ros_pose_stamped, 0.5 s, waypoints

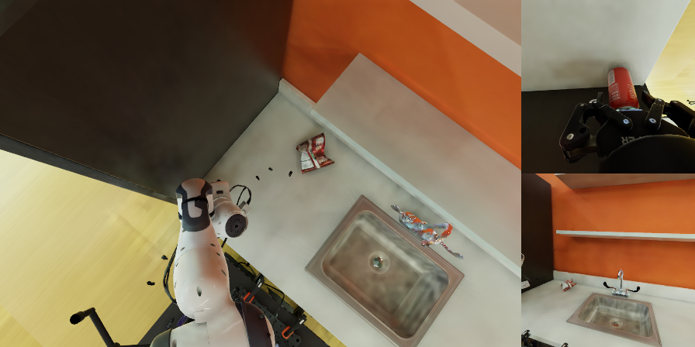R 326 453 66, 0 55 -84, -100 3 1, 88. Camera 353 209 1233, 14 11 -98, 64 -77 1
pose: {position: {x: 0.3255, y: 0.4534, z: 0.0663}, orientation: {x: -0.667, y: 0.688, z: 0.204, w: 0.201}}
gripper: {position: 0.0878}

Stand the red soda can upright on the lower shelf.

pose: {position: {x: 0.3250, y: 0.4542, z: 0.0669}, orientation: {x: -0.670, y: 0.685, z: 0.199, w: 0.203}}
gripper: {position: 0.0347}
